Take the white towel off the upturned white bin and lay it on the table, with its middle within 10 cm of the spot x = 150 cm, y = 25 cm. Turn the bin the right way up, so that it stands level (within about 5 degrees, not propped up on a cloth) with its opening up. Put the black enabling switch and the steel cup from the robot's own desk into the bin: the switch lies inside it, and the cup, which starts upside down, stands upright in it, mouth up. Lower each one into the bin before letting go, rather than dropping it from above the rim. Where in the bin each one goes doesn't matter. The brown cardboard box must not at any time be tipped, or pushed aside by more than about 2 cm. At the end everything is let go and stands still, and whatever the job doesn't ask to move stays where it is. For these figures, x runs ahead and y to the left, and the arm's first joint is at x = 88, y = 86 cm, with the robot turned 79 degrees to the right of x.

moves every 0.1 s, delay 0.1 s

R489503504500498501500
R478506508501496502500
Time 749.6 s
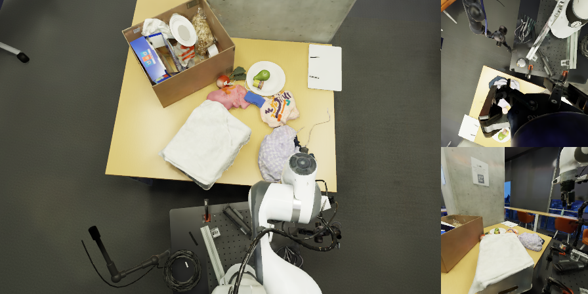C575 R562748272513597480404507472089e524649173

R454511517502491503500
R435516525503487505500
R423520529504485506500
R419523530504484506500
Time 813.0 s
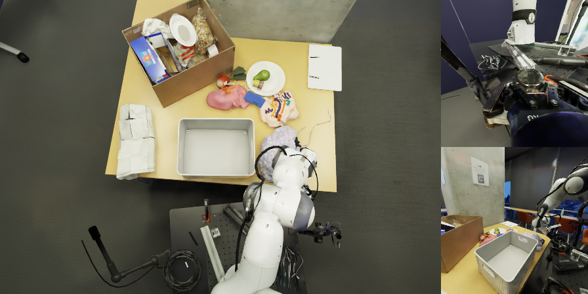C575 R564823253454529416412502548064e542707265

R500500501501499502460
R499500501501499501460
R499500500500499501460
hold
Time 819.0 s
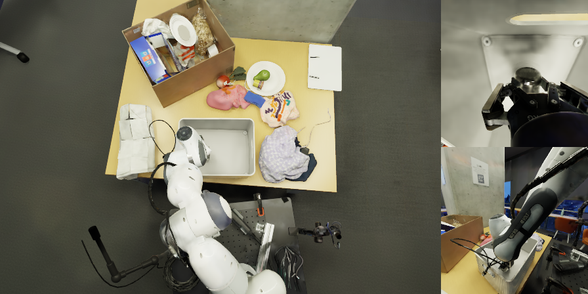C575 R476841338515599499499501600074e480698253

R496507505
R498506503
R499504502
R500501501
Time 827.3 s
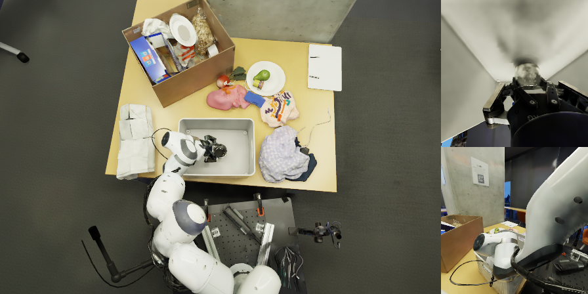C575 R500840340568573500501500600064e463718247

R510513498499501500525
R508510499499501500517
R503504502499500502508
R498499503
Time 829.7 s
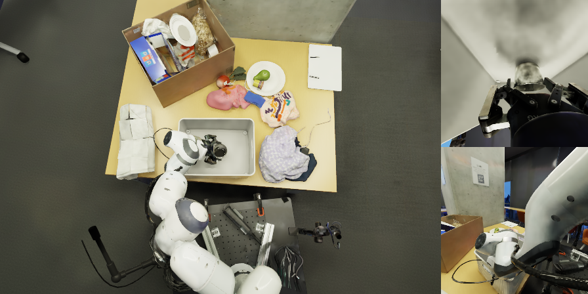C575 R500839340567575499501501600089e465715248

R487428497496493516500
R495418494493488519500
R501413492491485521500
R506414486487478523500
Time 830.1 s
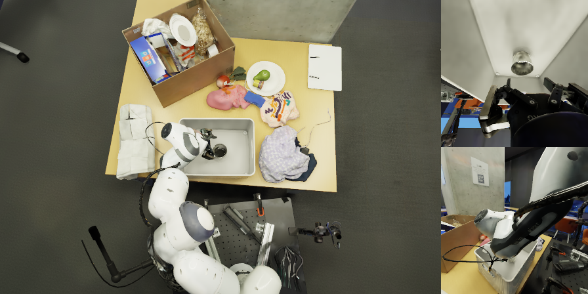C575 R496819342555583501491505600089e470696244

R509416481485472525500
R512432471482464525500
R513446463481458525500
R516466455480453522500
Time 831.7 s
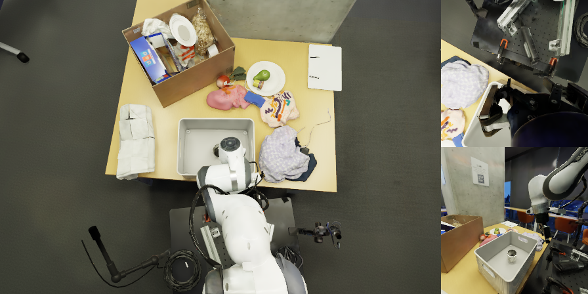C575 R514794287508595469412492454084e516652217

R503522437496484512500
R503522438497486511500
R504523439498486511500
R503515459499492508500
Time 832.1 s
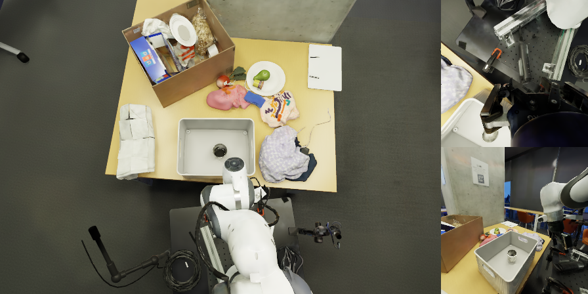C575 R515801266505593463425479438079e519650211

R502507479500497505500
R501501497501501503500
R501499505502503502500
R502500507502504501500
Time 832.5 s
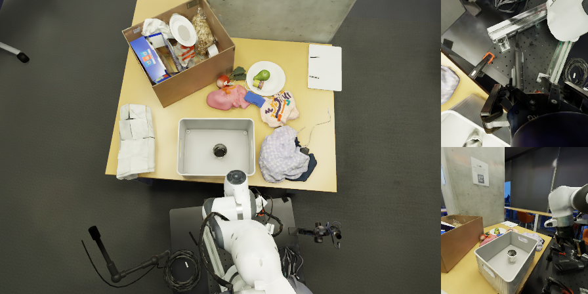C575 R514804257503592462431475432079e521649207

R502501506501504501500
R502501505501504501500
R500501504500503501500
R499501503
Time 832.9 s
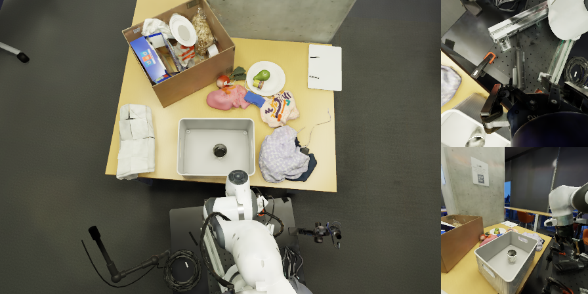C575 R515804258502593463430475433079e521649207

R499501502
hold
R500501502
R501501502
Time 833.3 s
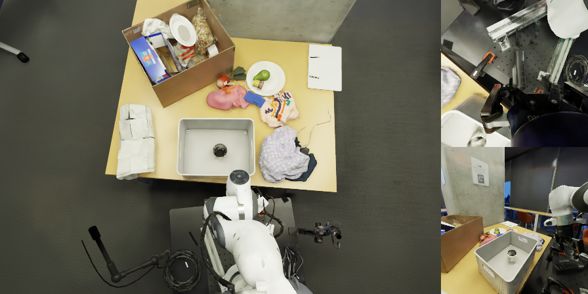C575 R515804258501593463429475434079e521649207

R501501502
hold
hold
hold
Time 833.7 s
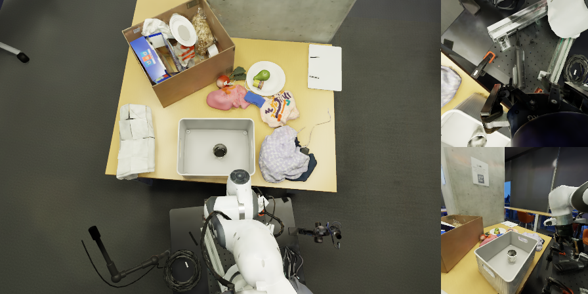C575 R515803258501593464429475434079e521649207

hold
hold
hold
hold
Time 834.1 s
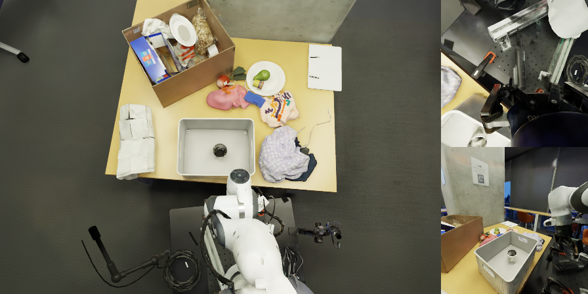C575 R515804258501593463429475434079e521650208

hold
hold
hold
hold
hold
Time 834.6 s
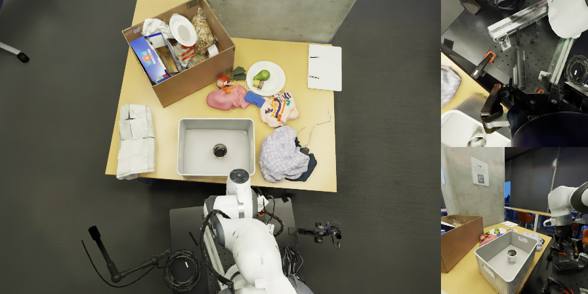C575 R515804258501593463429475434079e521650208

hold
R500504499502500500500
R500510498504499500500
R499523496509498501500
R499535493513497502500
R500540490512497502500
R501540488510497501500
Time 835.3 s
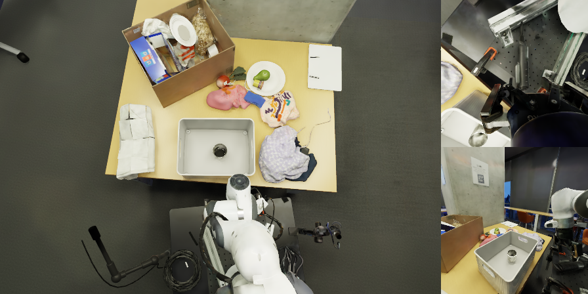C575 R515809259500596471430479431079e519650210

R501534489507498500500
R500530491504498499500
R499527492
R499526493
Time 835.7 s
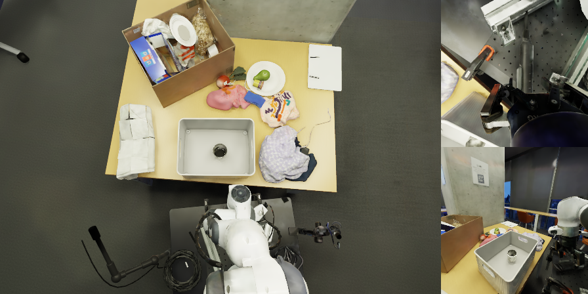C575 R515819256500597477431483430079e515653218

R500520495501499500460
R501513497501499500460
R502507500501499500460
R502503502502499500460
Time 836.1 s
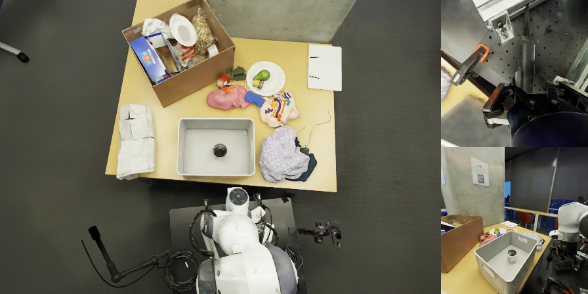C575 R515824254501597477431484429060e512655223

R501501502502499501460
R500501501501499501460
R500501501501499500460
R500501501501499500460
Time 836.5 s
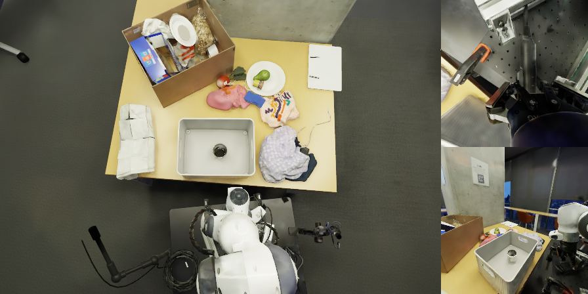C575 R515824255500597477431484429048e512656224

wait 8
R501489501500500500490
R501478502499500500490
R501454503496501499490
R498432504493503500490
R492415510493506500490
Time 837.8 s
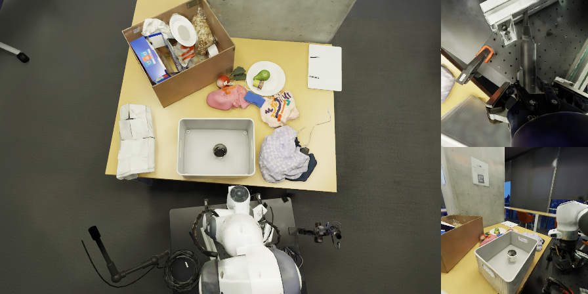C575 R516820255502596474432482429048e514654220

R489407515494508500490
R480420532497515499490
R475437548499521497490
R469459562500527495490
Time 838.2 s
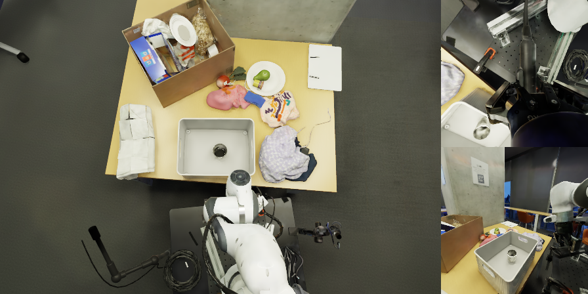C575 R512798263497595469426477437048e522649203

R462476571500530494490
R458487576500532494490
R457494580499532494490
R457498582499533494490
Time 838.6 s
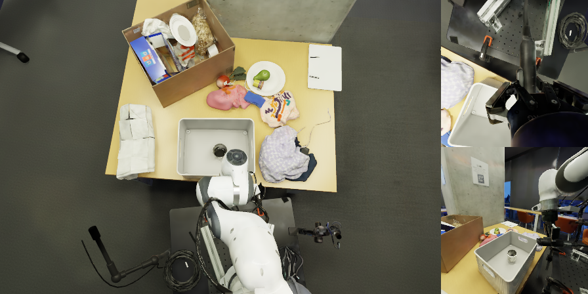C575 R502789284491596475410481460048e519650208

R457498583499533495490
R457499584499534496490
R457499584498535497490
R457500584498535498490
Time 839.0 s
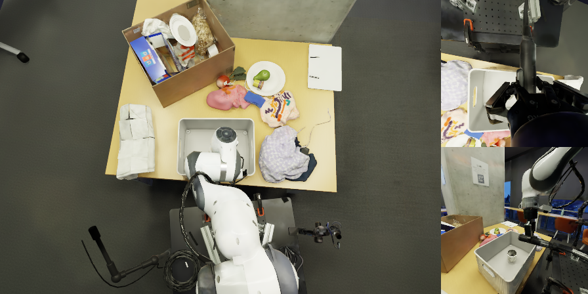C575 R491789309486597482402484491048e511656223

R457502584499535499490
R460516577499532499490
R464528569499529499490
R473545551498521499490
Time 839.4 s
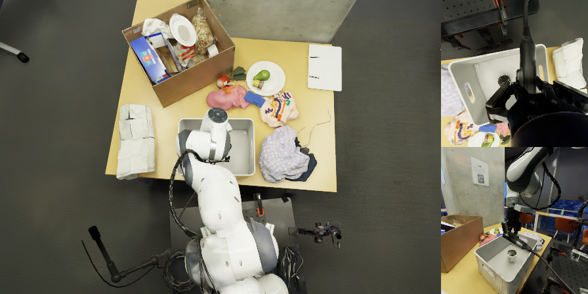C575 R479791332481597489404484523048e503665237

R482557537499515499490
R489563524499510499490
R495563516500507499490
R497560512500505499490
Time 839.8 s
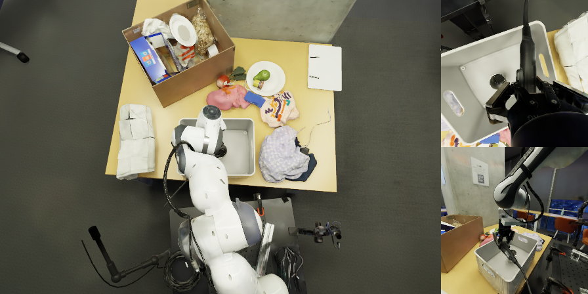C575 R474806340480597490408485535048e497676247

R497557511500503500490
R497556510
R496557510
R497548511
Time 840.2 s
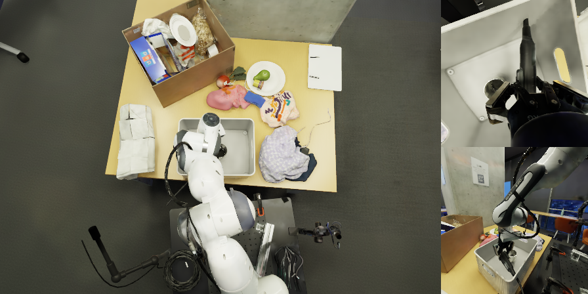C575 R474829340481598489409487538048e495689256

R496538511
R496525511
R495515511
R495510511
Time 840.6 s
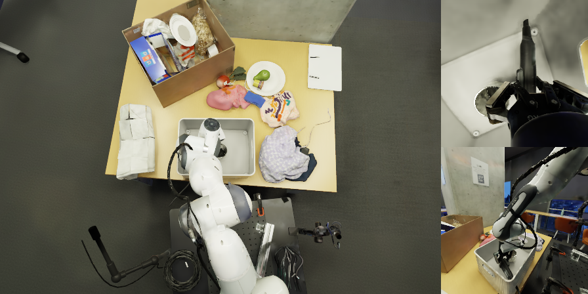C575 R475843340482598489409487538048e494699260

R496508510
R496504509
R497500508
R497497508501501501517
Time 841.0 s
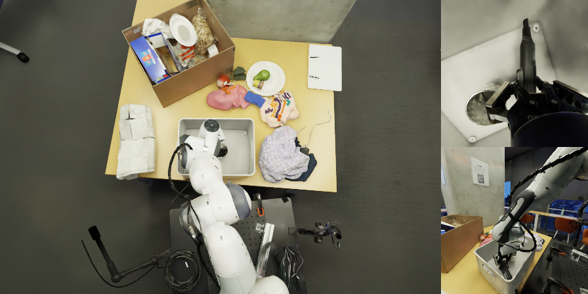C575 R474847341481598489409487538048e494702262

R497497507501501501517
R497497506501501501517
R498497505501501501510
R499498503
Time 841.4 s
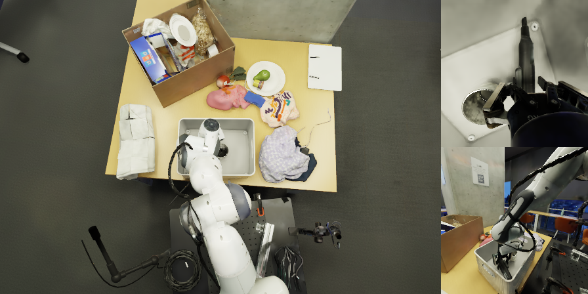C575 R474846342481598490409486538064e494702262

hold
hold
hold
hold
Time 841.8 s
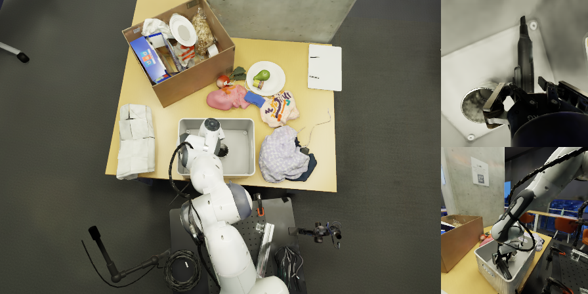C575 R473846343480598491409485539065e495702262

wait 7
R501495499
R501490499
R501475499
R501460499
R502440497
R504426493
R506415488497499498500
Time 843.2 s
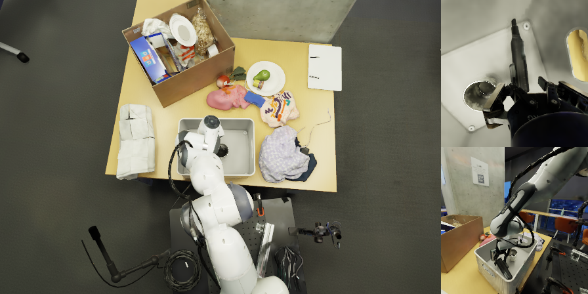C575 R472837347478597494410483539065e496697260

R508411485497499498500
R508411482497499497500
R508413481496499497500
R509416480496499497500
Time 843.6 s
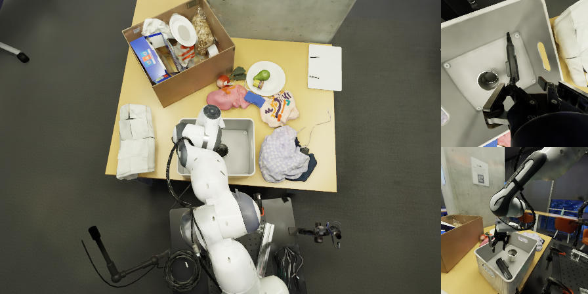C575 R472812348477597494410481539065e498683253

R509417481496499497500
R509442482497499496500
R509467483497499496500
R509489483497499496500
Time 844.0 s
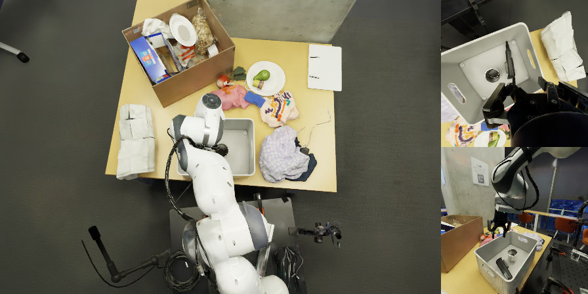C575 R472790348477597494410481539065e501673245

R509500484497499496500
R509502486497499496500
R508500489497499496500
R505497491498500497500
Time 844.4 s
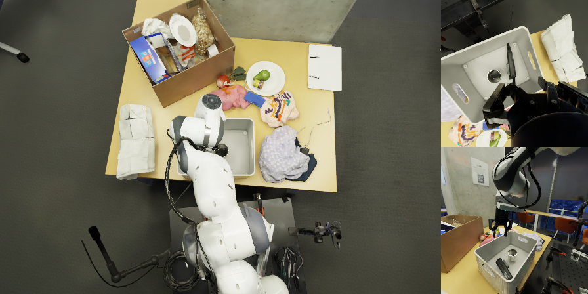C575 R473789345478597492410483539065e501671244

R503496494
R502496496
R501497497
R501498499
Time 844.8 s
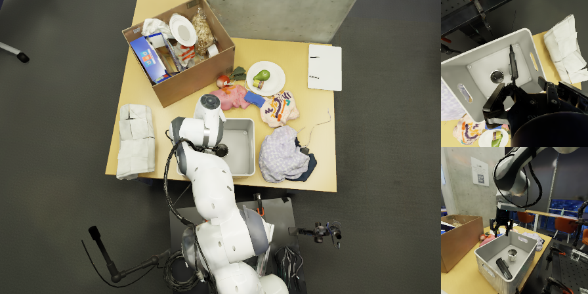C575 R474789344480598491409485539065e501671243

hold
hold
hold
hold
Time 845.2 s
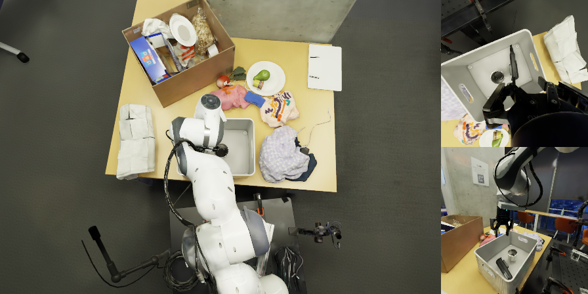C575 R474788343480598491409485539065e501670242

hold
hold
hold
hold
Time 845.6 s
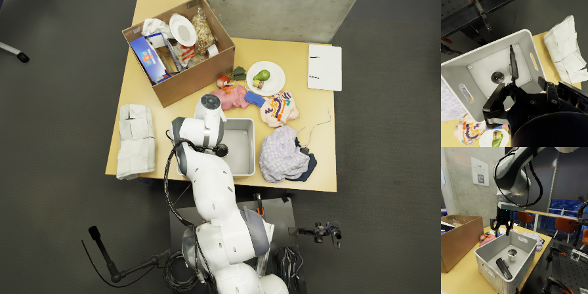C575 R474788343480598491409485539065e501670242

hold
hold
hold
hold
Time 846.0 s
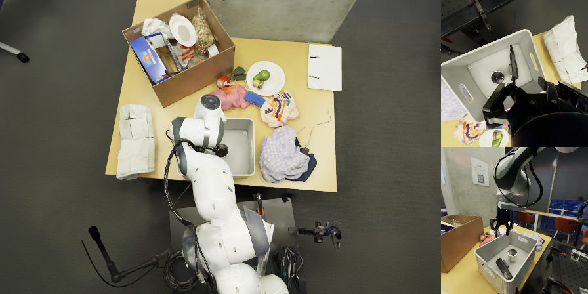C575 R474788343480598491409485539065e501670242

hold
hold
hold
